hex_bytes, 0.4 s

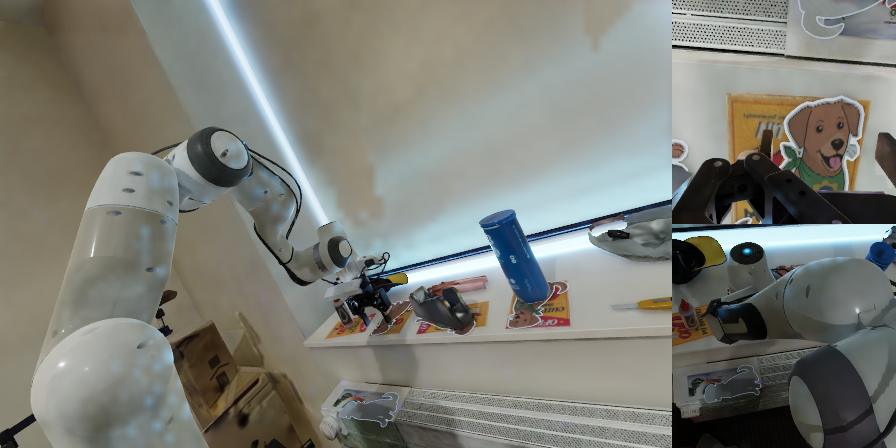R -39 370 845, 2 100 1, -80 1 60, 76. Camera 400, -2 4 100, 89 45 0

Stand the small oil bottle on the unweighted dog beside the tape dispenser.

768A6138D7F5804C0C220
